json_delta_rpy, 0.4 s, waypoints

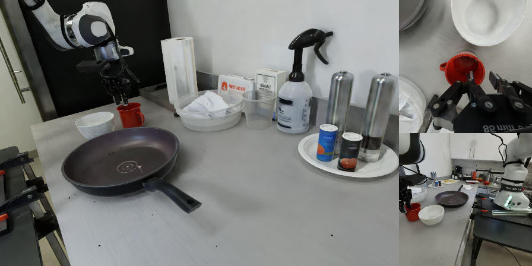R 548 272 94, 2 -3 -100, -38 92 -3, 39. Camera 260 -673 390, 50 75 -44, 80 -59 -9

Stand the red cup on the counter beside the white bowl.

{"arm": {"position": {"x": -42.1, "y": -19.6, "z": 123.9}, "rotation": {"roll": 0.0, "pitch": 0.4, "yaw": -0.3}, "grip": 1.00}}
